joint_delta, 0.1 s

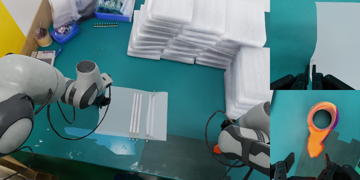R joints 16 -14 -29 -165 -13 152 72, 344 -399 99, -1 0 -100, -96 -28 1, 66. L joints -27 20 9 -139 -7 158 -16, 463 201 21, 0 0 -100, 5 -100 0, 8. Camera 73 -45 954, 48 7 -87, 15 -99 0

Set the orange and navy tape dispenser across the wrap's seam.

R490493497495492503513501 L500500500500500500500492
